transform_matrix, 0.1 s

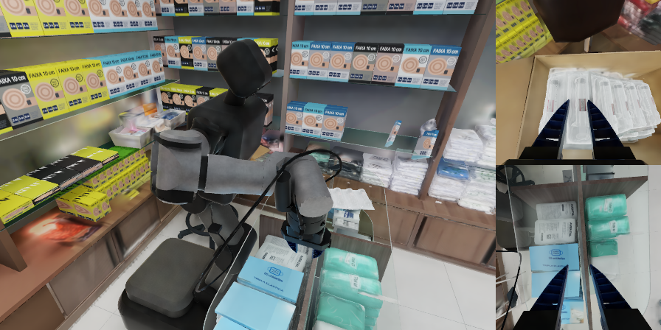R 341 -300 129, 3 31 -95, 100 -8 1, 42. L -498 543 -144, -47 44 -77, 69 73 0, 32. Camera 378 -844 693, -31 82 -48, 94 35 0
right matrix: 0.075 0.997 0.030 0.341 0.948 -0.080 0.307 -0.300 0.309 0.005 -0.951 0.129; gripper: 0.042
left matrix: -0.555 0.688 -0.468 -0.498 0.529 0.726 0.440 0.543 0.643 -0.004 -0.766 -0.144; gripper: 0.032

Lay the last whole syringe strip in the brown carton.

right matrix: 0.075 0.997 0.030 0.341 0.948 -0.080 0.307 -0.300 0.309 0.006 -0.951 0.129; gripper: 0.043
left matrix: -0.558 0.684 -0.470 -0.504 0.528 0.729 0.435 0.528 0.640 -0.005 -0.768 -0.156; gripper: 0.000
